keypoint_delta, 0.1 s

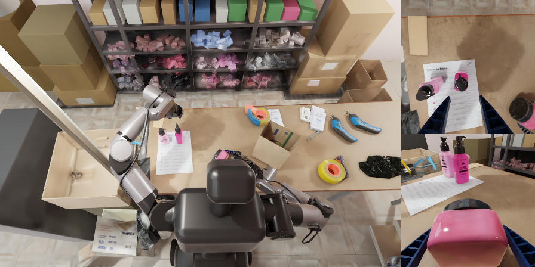R 92 1153 513, -77 30 56, 58 0 81, 99. L -159 953 665, 9 94 34, 100 -9 -3, 42. Camera 1209, -2 86 51, 100 2 0

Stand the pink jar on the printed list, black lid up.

R493477506511540488518540494 L500500500504500500495500500
